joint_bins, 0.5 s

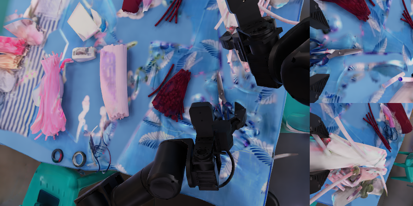R joints -46 -37 30 -96 -80 69 -33, 612 -168 150, 60 23 -77, 35 -94 0, 61. L joints -20 1 -53 -100 64 34 85, 431 -99 39, 64 5 -76, 7 -100 0, 89. Camera 302 -197 720, 19 41 -89, 7 -91 -40

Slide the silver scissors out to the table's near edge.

128 128 128 128 128 128 128 48 128 128 128 129 128 127 128 208
